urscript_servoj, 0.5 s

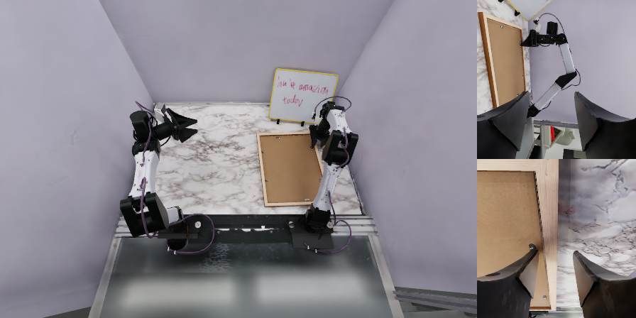R joints -13 138 121 -69 -1 -16, 434 -412 30, 6 1 -100, 5 -100 0, 46. L joints 14 71 58 -1 66 -73, 328 214 326, 61 -78 -12, 2 -13 99, 59. Camera -187 38 959, 49 -1 -87, 0 -100 1
servoj([-0.2205, 2.4113, 2.1057, -1.2100, -0.0139, -0.2821]) # right
rq_move(120) # right
servoj([0.2412, 1.2467, 1.0113, -0.0121, 1.1450, -1.2779]) # left
rq_move(81) # left

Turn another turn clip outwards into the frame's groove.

servoj([-0.1909, 2.3837, 2.0741, -1.1937, -0.0062, -0.2513]) # right
rq_move(119) # right
rq_move(79) # left
